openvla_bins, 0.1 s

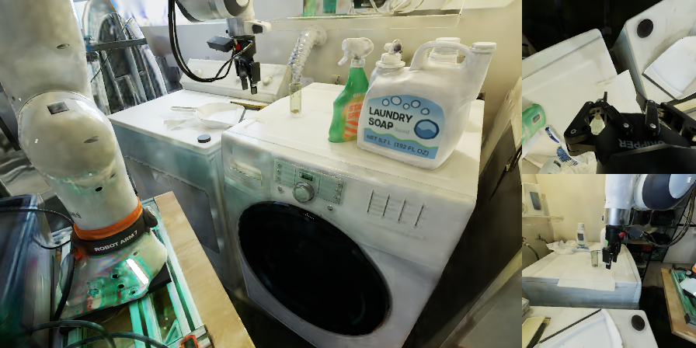R -40 -293 884, 10 82 57, -48 -46 74, 68. Camera 429, -7 -83 -56

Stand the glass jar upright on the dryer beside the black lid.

137 124 126 127 129 128 198
